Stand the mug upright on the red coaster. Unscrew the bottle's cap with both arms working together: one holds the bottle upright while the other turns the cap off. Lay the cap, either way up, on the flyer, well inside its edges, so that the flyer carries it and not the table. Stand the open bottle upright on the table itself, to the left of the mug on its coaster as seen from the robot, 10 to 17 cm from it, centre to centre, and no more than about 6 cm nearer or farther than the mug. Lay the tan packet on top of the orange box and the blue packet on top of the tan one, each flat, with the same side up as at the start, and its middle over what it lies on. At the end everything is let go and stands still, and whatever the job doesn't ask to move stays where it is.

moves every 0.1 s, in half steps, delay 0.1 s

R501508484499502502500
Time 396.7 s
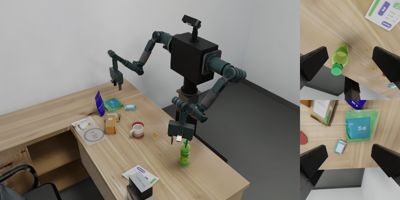C534 R431789732502600504445498584080e478771772 L542785556496600500404496528080e585770605

R504514469501504503500 L496496499
R507528438497510508500 L496496499
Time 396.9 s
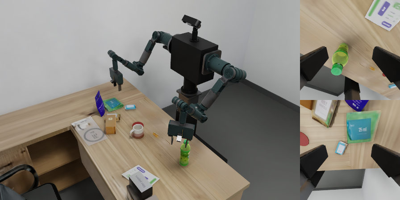C534 R431789730501600503447498584080e479771771 L542785556496600500404496528080e585770605

R510538413495516511500 L497498498
R517546398493520514500
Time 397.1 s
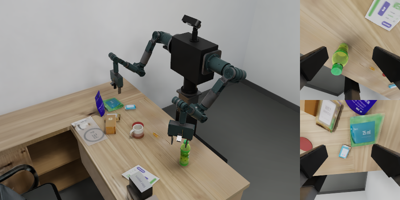C534 R431793722497600501451498587080e482772767 L542785556496600500404496528080e585770605

R517548391491524518500
R517548394492526516500
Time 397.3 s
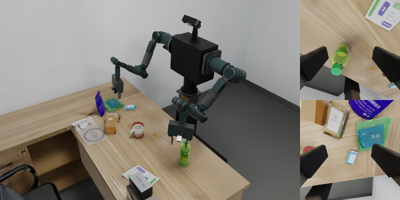C534 R432798711490600498460498592080e488774762 L542785556496600500404496528080e585770605

R517550391491526518500e550504457
R517550401493520514500e540500464
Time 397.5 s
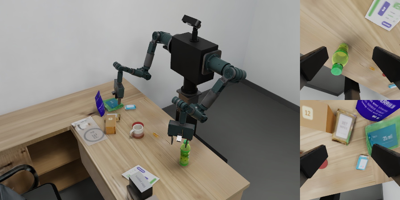C534 R433804700483599496470499596080e494775757 L542785556496600500404496528080e585770605

R516552407497516512500
R511540436497510508500
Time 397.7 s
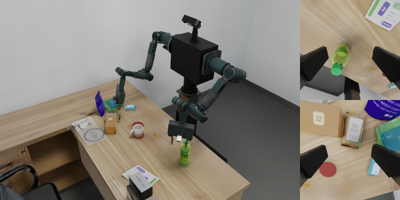C534 R434810689478597495478500598080e499775753 L542785556496600500404496528080e585770605

R510530463498504503500
R503516485
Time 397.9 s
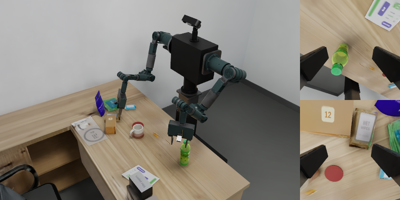C534 R436814683476597494481501598080e501775750 L542785556496600500404496528080e585770605

R501504498
R499496502
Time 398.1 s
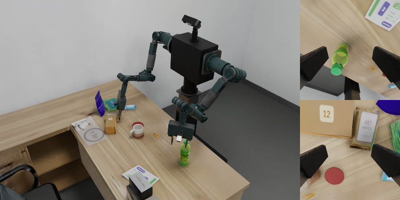C534 R436816682476597494482501598080e502775750 L542785556496600500404496528080e585770605

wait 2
R505512489
R511526476
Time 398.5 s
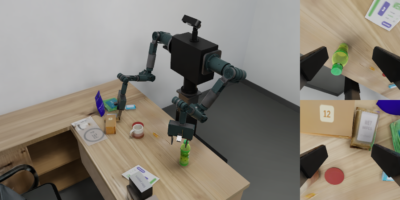C534 R436816682475597494482501598080e502775749 L542785556496600500404496528080e585770605

R514548454502500501500
R511566436
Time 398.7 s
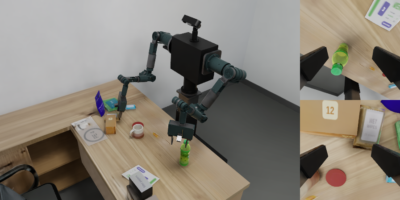C534 R437820678475597494482501598080e503774748 L542785556496600500404496528080e585770605

R499572447e478484478
R484570466e466484490
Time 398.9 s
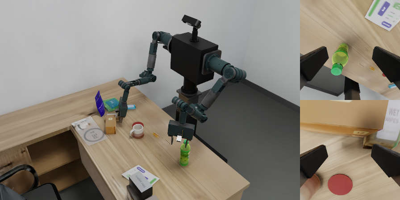C534 R439828671475597494482501598080e503773745 L542785556496600500404496528080e585770605

R486552488
R497536498
